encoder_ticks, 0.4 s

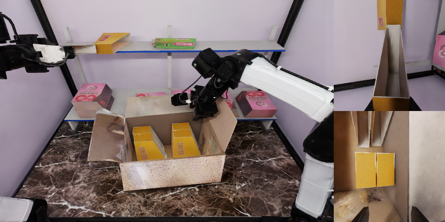R joints 46 107 112 -71 -6 -55, 313 -95 233, 24 35 -90, 95 9 29, 50. L joints -2 71 90 -34 4 88, 384 372 436, 96 -11 -27, -27 -3 -96, 31. Camera -173 0 653, 76 1 -65, 0 -100 -1
2573,3261,3323,1242,1985,1419,50,2021,2860,3070,1665,2097,3049,31

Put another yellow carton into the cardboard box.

2542,3290,3468,1201,2042,1372,50,1884,2829,3130,1458,1981,2944,29
